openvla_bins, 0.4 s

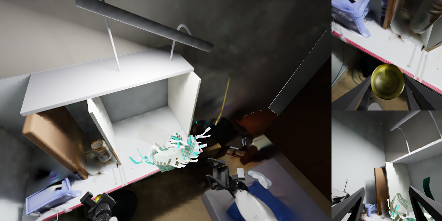R 191 249 645, -73 -62 -29, 25 -64 73, 76. L -323 443 733, -49 7 87, 61 -68 40, 52. Base. Camera 958, 0 -67 -74

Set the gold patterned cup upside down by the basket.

122 131 128 124 125 130 218 169 114 121 134 163 109 132 128 128 128
